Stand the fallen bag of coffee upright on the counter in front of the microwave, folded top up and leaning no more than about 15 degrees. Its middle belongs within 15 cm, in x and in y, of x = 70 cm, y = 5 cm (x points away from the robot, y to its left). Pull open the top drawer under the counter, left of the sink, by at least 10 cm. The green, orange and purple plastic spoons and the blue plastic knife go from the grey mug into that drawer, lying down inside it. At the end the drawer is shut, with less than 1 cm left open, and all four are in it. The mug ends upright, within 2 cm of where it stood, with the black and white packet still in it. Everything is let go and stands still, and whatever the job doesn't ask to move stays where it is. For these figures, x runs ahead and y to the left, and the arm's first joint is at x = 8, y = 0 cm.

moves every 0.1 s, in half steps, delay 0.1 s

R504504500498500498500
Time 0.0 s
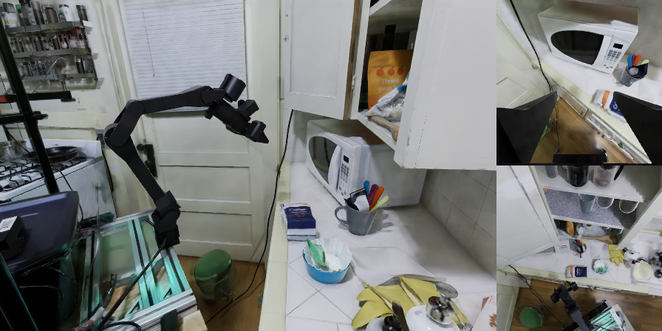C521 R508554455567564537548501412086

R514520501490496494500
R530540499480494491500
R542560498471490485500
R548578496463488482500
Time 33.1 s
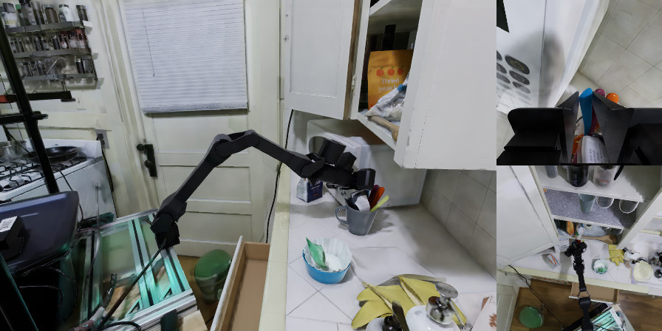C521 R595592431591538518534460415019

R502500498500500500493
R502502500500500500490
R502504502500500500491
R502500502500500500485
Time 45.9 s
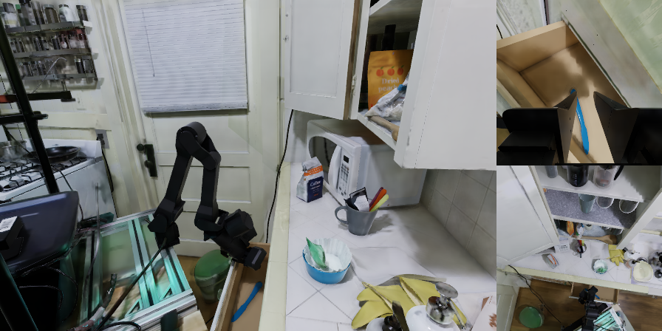C521 R500648408556582510560467427025

R500482508494502508500
R498484508494502508500
R496480510490502510500
R499474514489502514500
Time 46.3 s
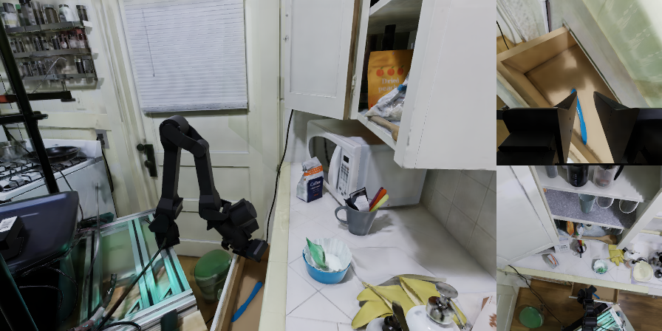C521 R499644410550587504562468428025

R497474512491504514500
R498482508494502508500
R498482508494502508500
R498478510493504512500
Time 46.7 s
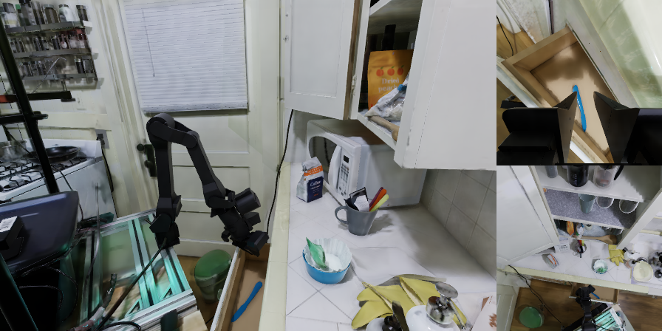C521 R499640412544590499563468429025

R499472512491504514500
R495474512489504514500
R498482508492502508500
R498484508494502508500
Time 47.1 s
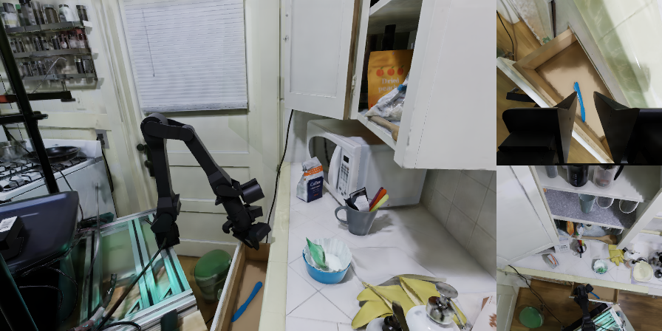C521 R498636414535593491564469430025

R498478510492504510500
R499472514491502512500
R499472512491504512500
R500480508494502508500
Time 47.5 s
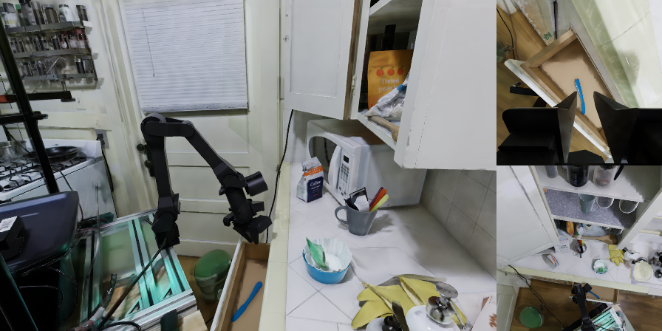C521 R498631416528595485565470430025

R498482508492502510500
R498478510491502512500
R501470512491502512500
R494474510491504514500
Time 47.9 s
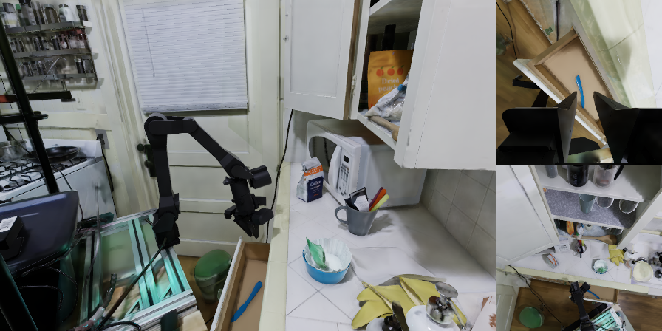C521 R498626418520596480567471431025

R498482510494502508500
R498494504
hold
hold
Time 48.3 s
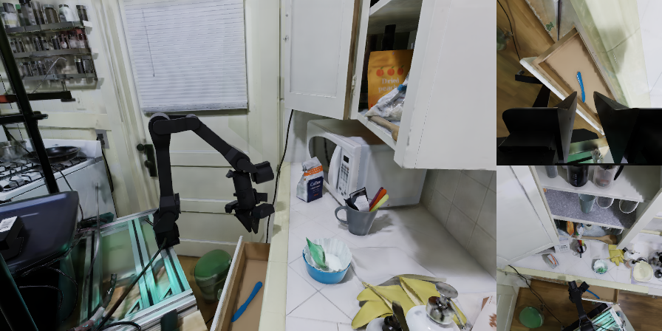C521 R498624419516596477567472431025

hold
R510496502502502498500
R540482508510510490500
R579464515521522479500
R615442517531530469500
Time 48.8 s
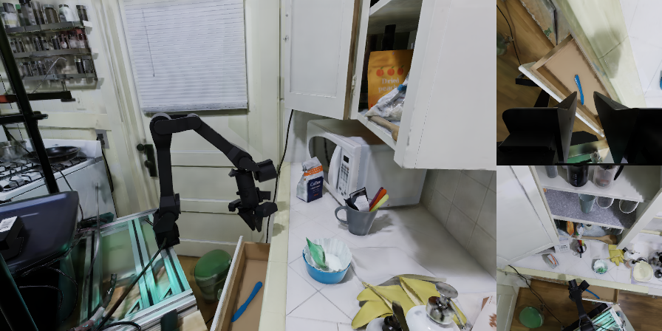C521 R505621421521596481560472425025

R641424514538534460500
R656404505542536456500
R662384491544536454500
R655370479544534452500
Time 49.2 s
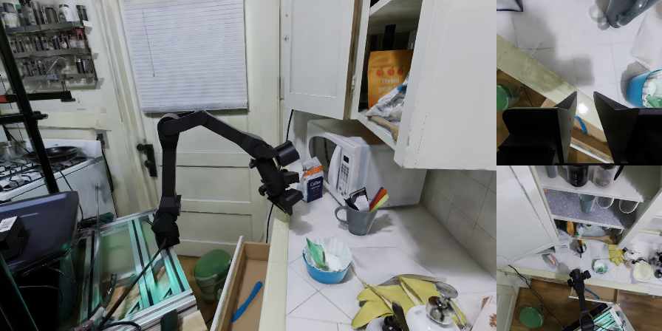C521 R536604421546589499531482407025

R639366466542530452500
R616370461538524456500
R592384462530518463500
R565410467523512473500
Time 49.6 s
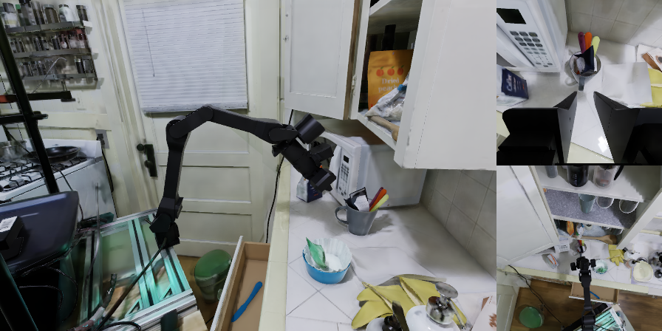C521 R561579414572569508510501401025

R535446480513506485500
R514478493506502494500
R502496502
R500504500
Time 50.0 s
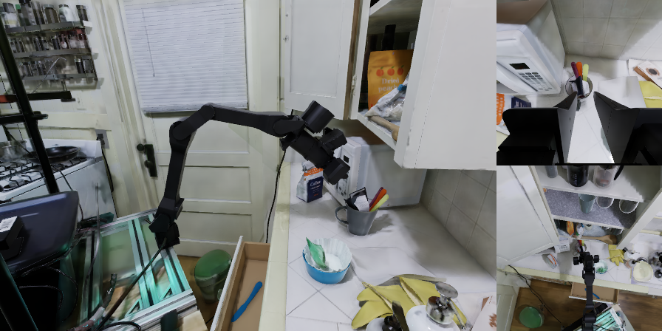C521 R566572411577564510507507400025

hold
hold
R510502504
R538506504502498496500
R575508513504496490500
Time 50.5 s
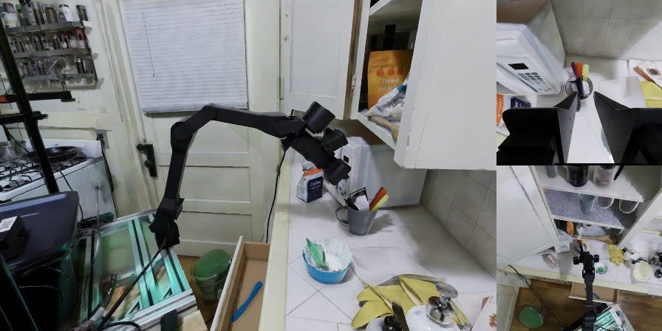C521 R568573412577563510508507401025

R601518516503494484500
R613526519503492482500
R611536521503492484500
R597536520503494486500
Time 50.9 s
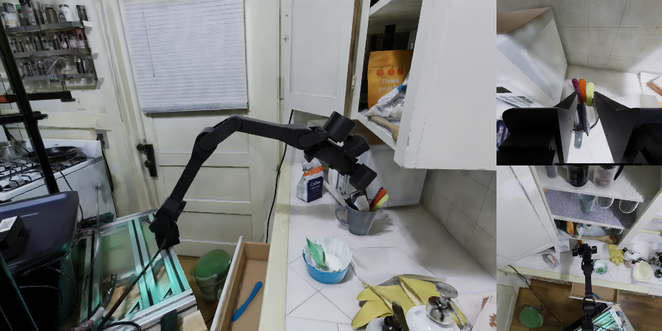C521 R590579415583554516513508401025

R573536517501494488500
R545522512502496492500
R518508505
hold
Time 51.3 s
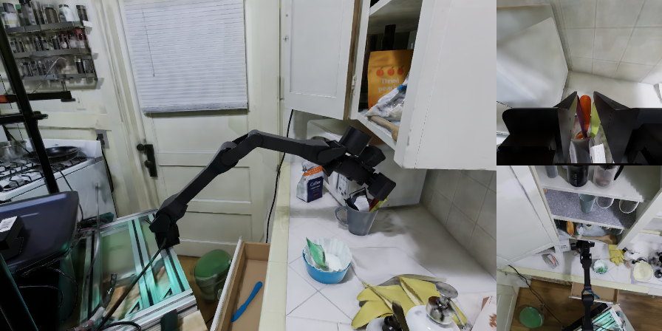C521 R600585418585549518516508402025

hold
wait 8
R500504492504506504500
R499508482510514510500
R501510474514520511505
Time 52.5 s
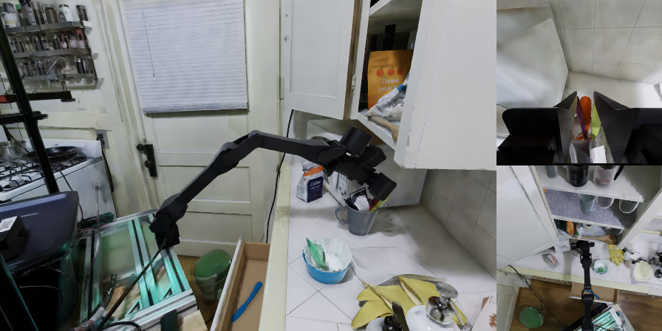C521 R600585416585551517513512402025

R501512472515520513505
R501514474515518513500
R501516476512518511500
R503514484508514508500
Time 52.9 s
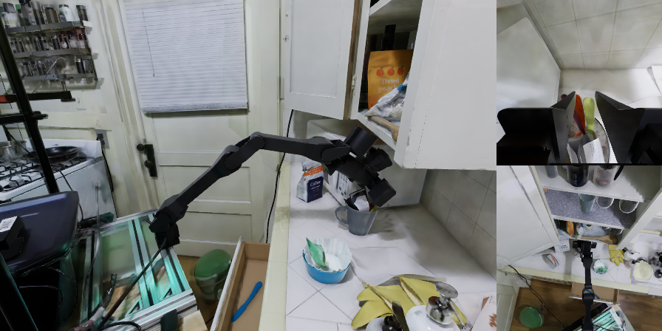C521 R599591412581558510498520402030

R500500500500500500500
R500500500500500500500
R502516500
R502506498
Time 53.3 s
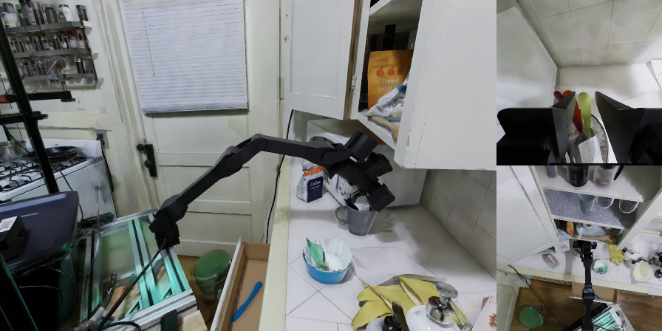C521 R600592412580559510497521402030

hold
hold
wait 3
R502508500500504500500
R504510498498506498500
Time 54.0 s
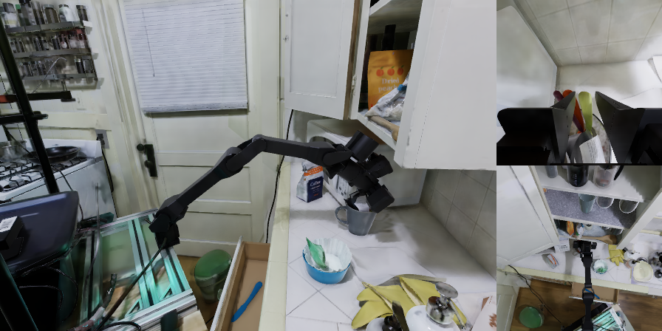C521 R600591411580559510496521402030

R504512498498508498494
R504512502498508498494
R502510500500506500495
R502512502
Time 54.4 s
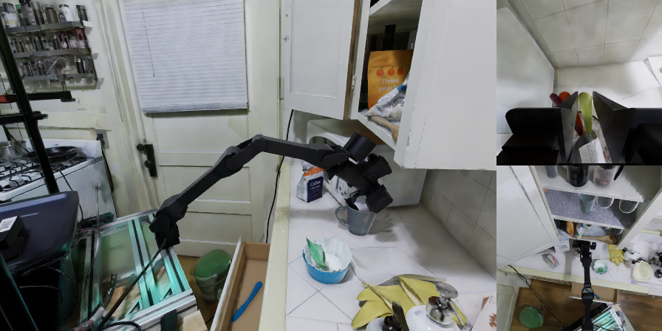C521 R601592411582556505492520402024

R500510502500500502493
R500508500
R500510500500500502491
R502512500500500502493
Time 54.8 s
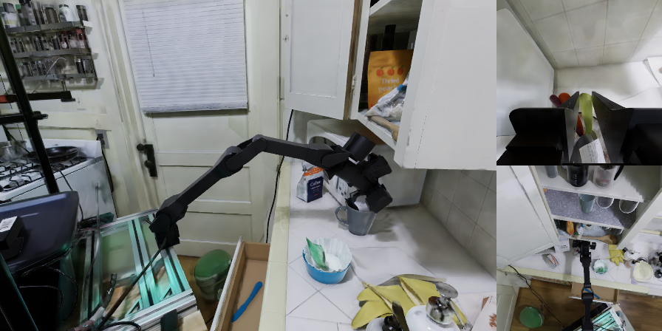C521 R601592412582556505492520402018

R500510502500500502490
R500512500500500502491
R502508498500500502485
R502508502500500502485
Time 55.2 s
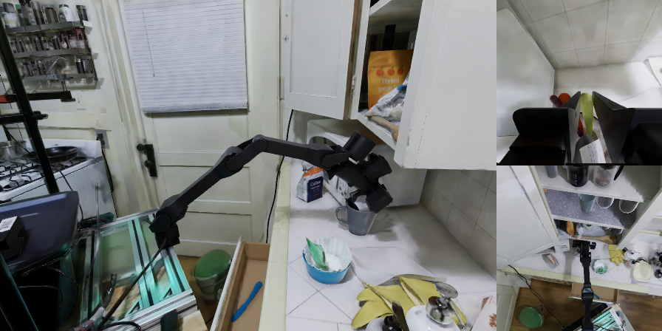C521 R601592412582556505492520402015

R496498500498500496485
R492484500496500490490
R490478500495500488490
R492474500497500488490
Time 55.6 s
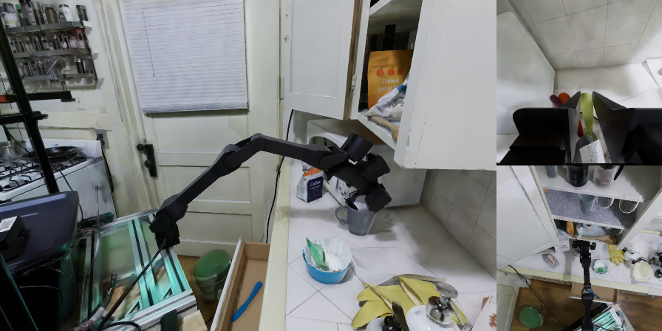C521 R600591412584554504492519402015

R492468500495500486490
R492466498495500486490
R490464502495500486490
R492462502497500486490
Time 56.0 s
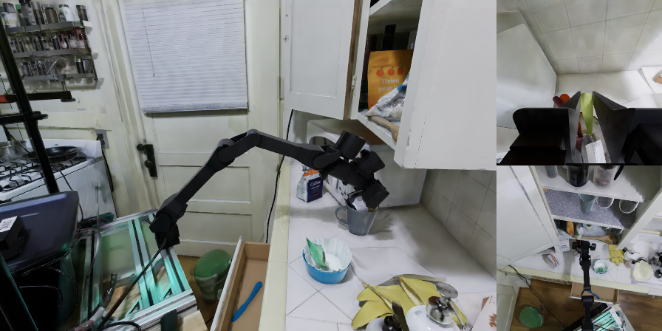C521 R598587412588547503494517402015

R490466500495500486490
R490468498495500484490
R488464501495500484490
R490466500497500484490
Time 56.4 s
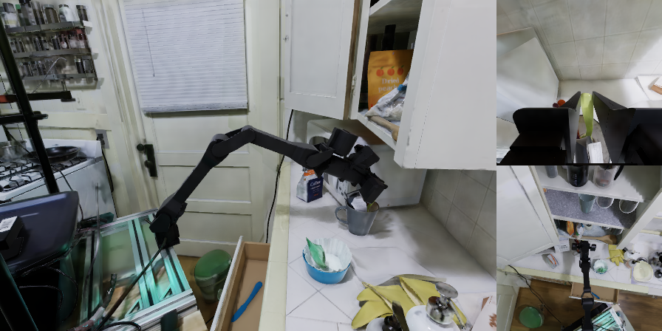C521 R596580412593538502496515401015

R488466499497500484490
R486466501495500482490
R486466501495500482490
R488466501495500482490
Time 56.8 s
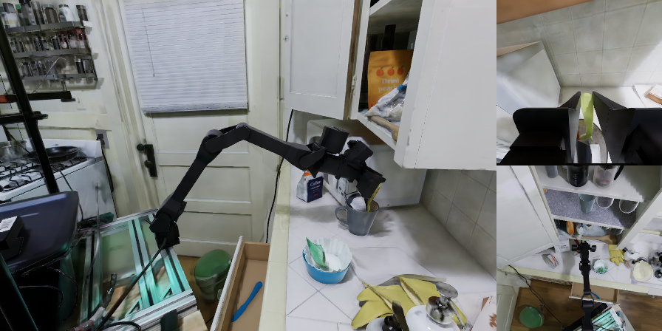C521 R594576412596529501497513401015

R486468501497500484490
R484468499497500482490
R484466501495500482490
R486468501495500482490
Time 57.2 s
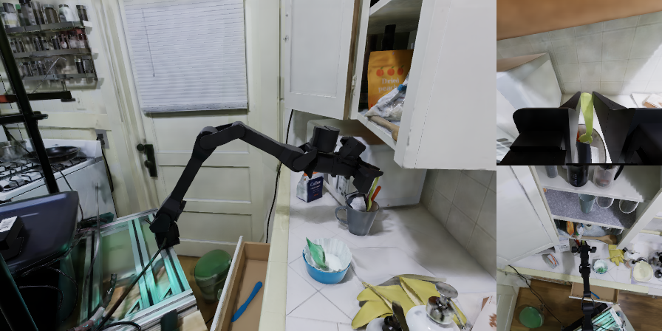C521 R591569412599517501499511401015

R486468501495500484490
R488468501495500486490
R488462501495500486490
R488466503497500486490
